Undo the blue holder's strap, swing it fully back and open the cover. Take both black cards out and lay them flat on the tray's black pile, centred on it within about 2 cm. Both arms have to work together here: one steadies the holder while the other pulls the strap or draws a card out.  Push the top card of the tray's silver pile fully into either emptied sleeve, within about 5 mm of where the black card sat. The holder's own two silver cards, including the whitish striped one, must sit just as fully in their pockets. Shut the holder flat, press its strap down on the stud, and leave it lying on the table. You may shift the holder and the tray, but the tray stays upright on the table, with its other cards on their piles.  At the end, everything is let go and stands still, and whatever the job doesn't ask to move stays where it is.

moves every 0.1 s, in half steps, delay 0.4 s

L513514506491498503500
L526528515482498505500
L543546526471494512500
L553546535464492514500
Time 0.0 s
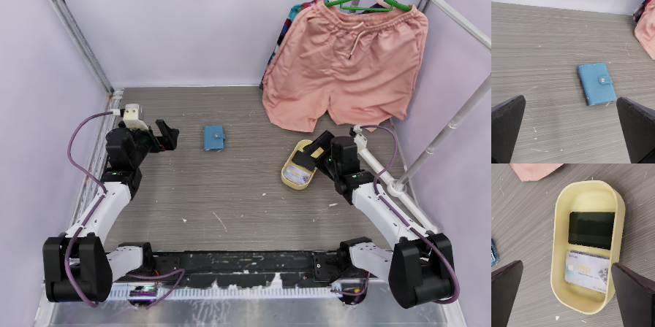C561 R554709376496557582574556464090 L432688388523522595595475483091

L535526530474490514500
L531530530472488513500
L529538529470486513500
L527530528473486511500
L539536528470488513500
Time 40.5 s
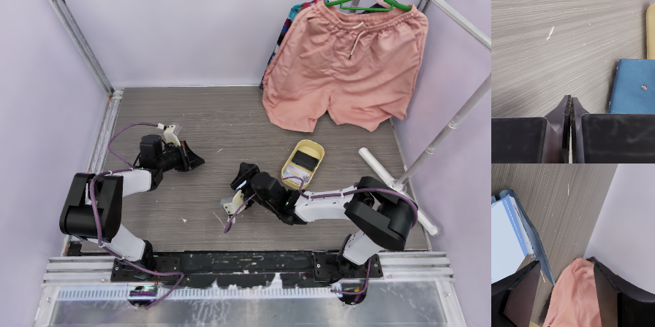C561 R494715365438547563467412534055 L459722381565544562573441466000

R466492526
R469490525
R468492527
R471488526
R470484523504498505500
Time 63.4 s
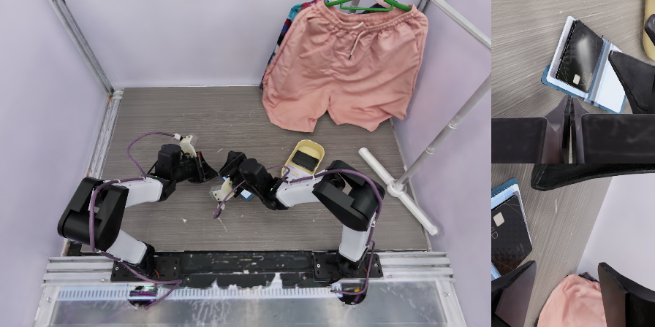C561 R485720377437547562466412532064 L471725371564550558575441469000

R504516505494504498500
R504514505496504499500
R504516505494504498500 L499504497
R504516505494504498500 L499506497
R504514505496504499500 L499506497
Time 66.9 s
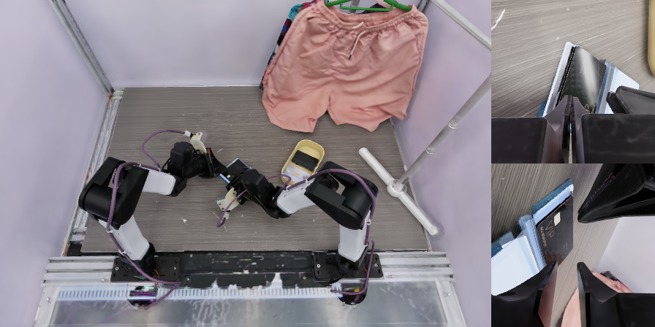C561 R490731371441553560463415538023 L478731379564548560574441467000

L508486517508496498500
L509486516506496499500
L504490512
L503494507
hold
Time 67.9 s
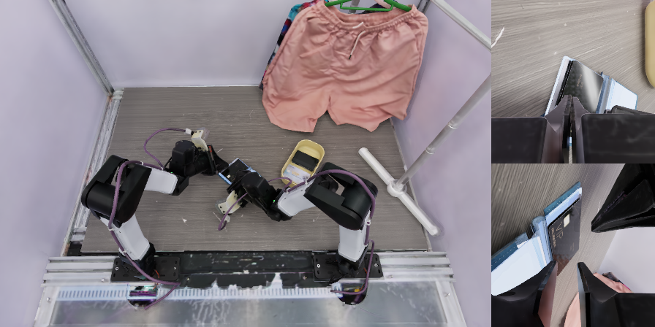C561 R490732369440554560462416538023 L479729382563545563574442467000

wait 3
R502508501 L499510497
R505516503 L501518496
R504520505500502500500 L501524496
R504526505 L502528494
R501520506 L502520494
R497510508 L500518493
R494502513 L498520492
R491500513 L497524491
R488500518 L495530489
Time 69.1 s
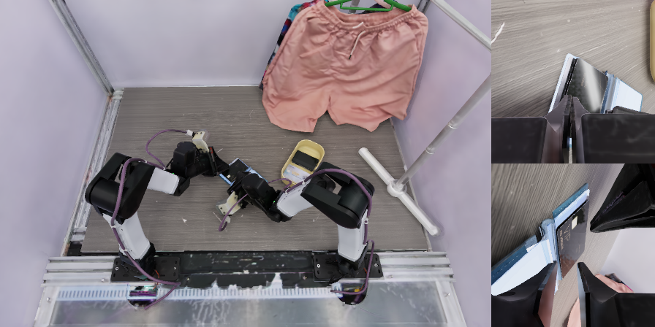C561 R490735369441555559461416538023 L480732382564545562574442467000

R484498521 L496536485
R483498522 L493538481
R484498521 L492538480495500504500
R489498517 L489538476491500506500
R490498515 L489538476491500506500
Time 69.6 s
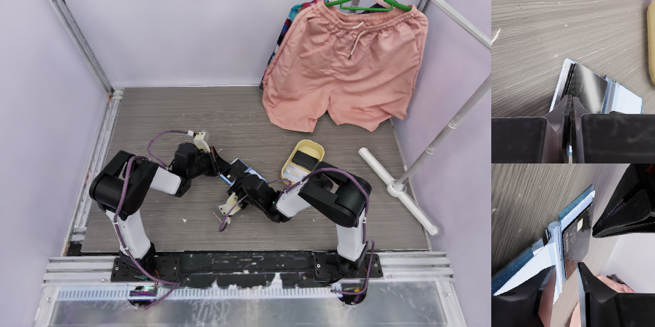C561 R490735369441554560461416538022 L481732383565542564573441465000

R490498515 L488538475488500507500
R491498513 L488538475488500507500
R496500509 L489538476488500507500
L490536479488500507500
L490536479487500508500
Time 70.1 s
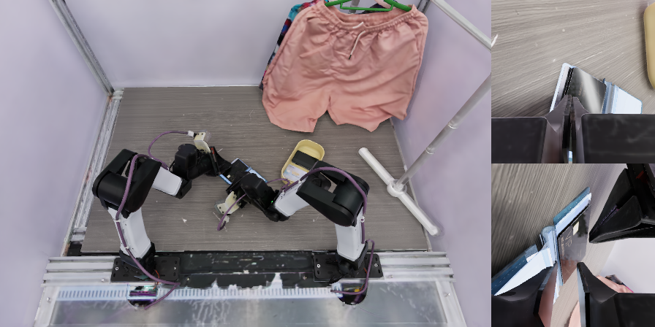C561 R489735371441554560462416538022 L482732383565539565572441463000

L492536480486500507500
L492534480486500507500
L492532483488502507500
L492530483488502507500
L492530483488502507500
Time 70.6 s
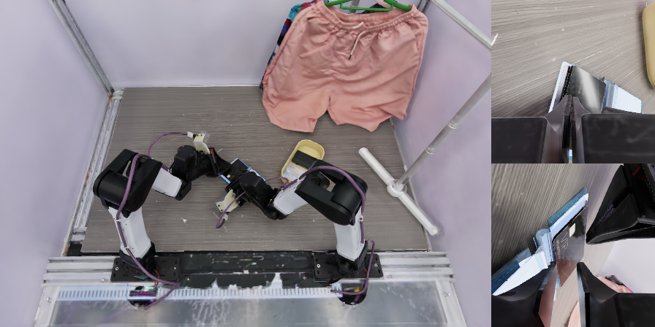C561 R488735372441554560462416538022 L482732383565538566572441462000

L492530483488502507500
L492530483488502507500
L492530483488502507500
L492530483488502507500
L492530483488502507500
L492530483488502507500
L492530483488502507500
R501504498500502500494 L492530483488502507500
R503508499500502500494 L492530483488502507500
R504510498502502501489 L492530483488502507500
R502508497502500501492 L492530483488502507500
R502508497502500501492 L492530483488502507500
R502506497 L492530483488502507500
R502504497502502504493 L492530483488502507500
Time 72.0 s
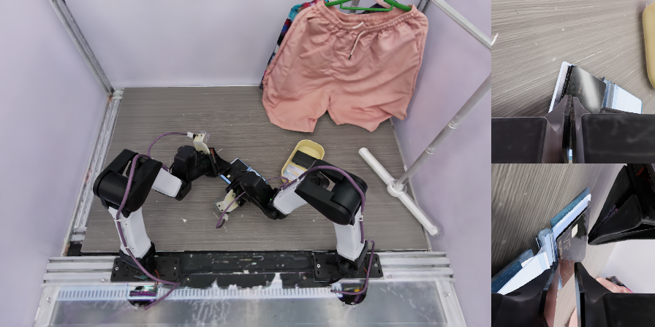C561 R488736372441554560462416539016 L482732383565538566572441462000

R502504497502502504494 L492530483488502507500
R502502497502500504495 L492530483488502507500
R502502497502500504495 L492530483488502507500
R502502497502500504495 L492530483488502507500
R502502497 L492530483488502507500
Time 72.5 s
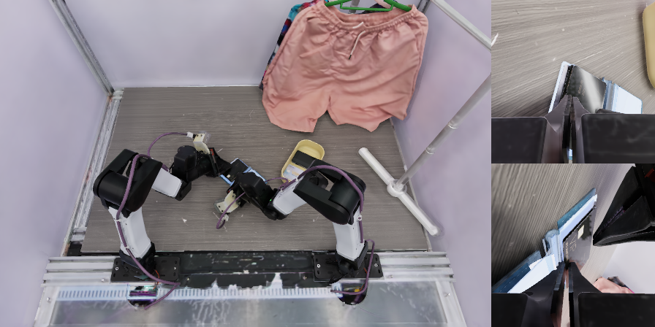C561 R489737372442555560461417539006 L482732383565537566572441462000

R502502497 L492530483488502507500
R502502497 L492530483488502507500
R502502497 L492530483488502507500
R502502497 L492530483488502507500
R502502497 L492530483488502507500
R502502497 L492530483488502507500
R502502497 L492530483488502507500
R502502497 L492530483488502507500
R502502497 L492530483488502507500
R502502497 L492530483488502507500
R502502497 L492530483488502507500
R506500494 L492530483488502507500
R511498491 L492530483488502507500
R513494487 L492530483488502507500
R517492485 L492530483488502507500
R520492480 L492530483488502507500
R523490477 L492530483488502507500
R522490478 L492530483488500507500
R522492478 L491530484488500507500
R520492480 L490530486488500507500
R520492480 L490530486487500508500
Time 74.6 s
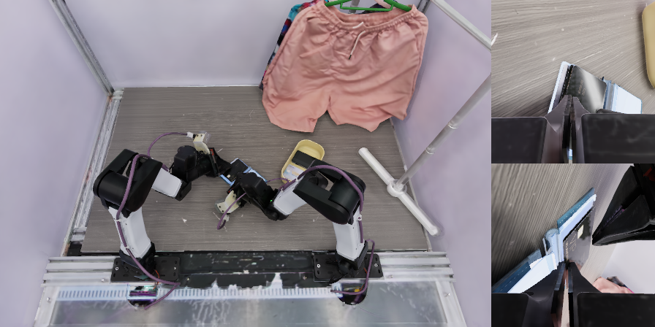C561 R489737372441554560462416538005 L482732383566537566571441462000

R520492480 L490530486488500507500
R520492480 L490530486488500507500
R517494482 L489530488487498508500
R511496488 L485532490489496509500
R507500493 L483532493489496509500
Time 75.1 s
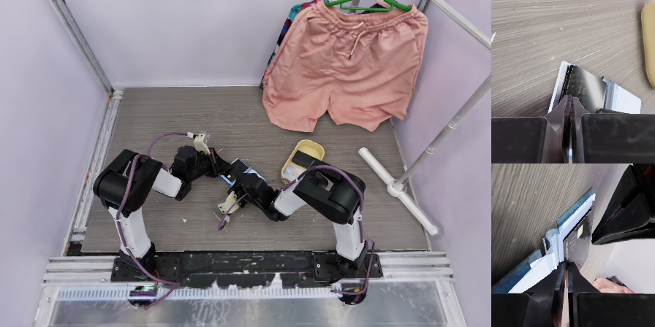C561 R489736371440553560462415538005 L482732382566537565571441462000

R507500493 L482532495491496511500
R506500494 L482532495491496511500
R505500496 L482532495491494511500
R504502498 L481532497491494511500
R504502498 L479532496491494511500
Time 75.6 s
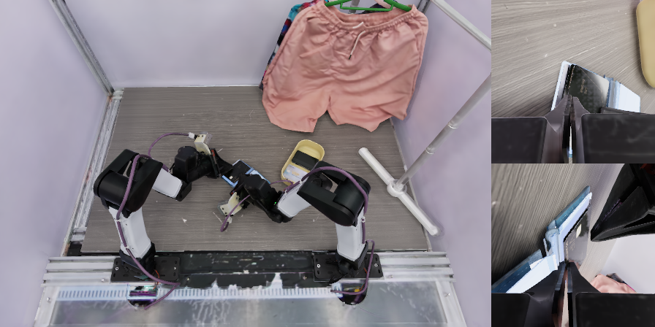C561 R491735370440553560462415537004 L483732381568537563569440461000

R504502498 L479532496491494511500
R503502499 L478532497491494511500
L478532497489494512500
L479532498489492512500
L481532497489494512500
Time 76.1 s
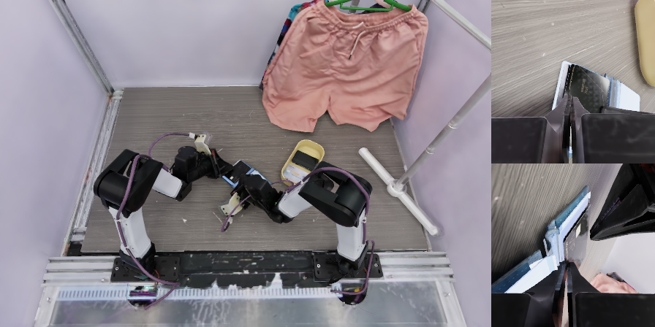C561 R492735369440553560462415538004 L484732381569537563569439460000

L479532498489492512500
L478532497489492512500
L478532497489492512500
R505502496 L478532497489492512500
R510500492 L479532498489492512500
R511500491 L478532497489492512500
R513500487 L477532499491492511500
R513500487 L474532502489492512500
R511500488 L476532501489492512500
R503500495 L487518501496498507500
